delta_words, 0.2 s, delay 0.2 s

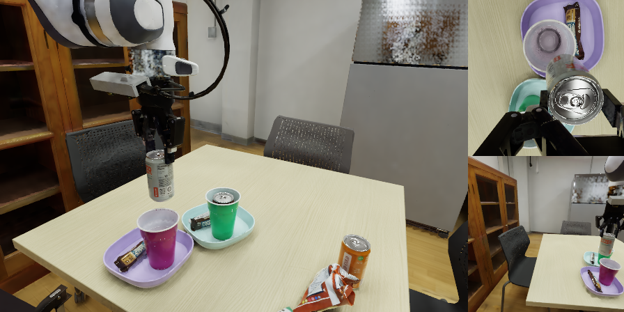R -155 225 566, 1 100 -1, -81 1 59, 57. Camera 481, 1 36 93, 100 -2 0

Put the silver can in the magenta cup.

R left 4 down 10 near 43 tipaway 1 cw 1 tipleft 1 close 40
